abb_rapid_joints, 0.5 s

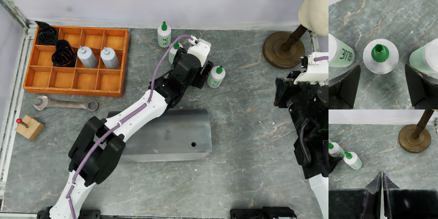R joints -1 65 54 -10 1 0, 378 -310 263, 93 -1 -36, -1 -100 1, 0. L joints -41 139 108 0 -10 -5, 509 -103 71, 74 -42 -51, -50 -87 0, 73. Camera 116 2 866, 29 0 -96, -1 -100 0
T_ROB_R: MoveAbsJ [-1.0,64.6,53.8,-10.2,0.5,-0.3], vmax, fine, tool0;
T_ROB_R: g_MoveTo 0.0;
T_ROB_L: MoveAbsJ [-41.1,138.8,107.7,-0.5,-10.4,-5.4], vmax, fine, tool0;
T_ROB_L: g_MoveTo 73.4;

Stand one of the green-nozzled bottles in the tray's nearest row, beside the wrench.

T_ROB_L: MoveAbsJ [-40.8,144.4,115.4,-2.8,-10.2,-5.3], vmax, fine, tool0;
T_ROB_L: g_MoveTo 73.5;
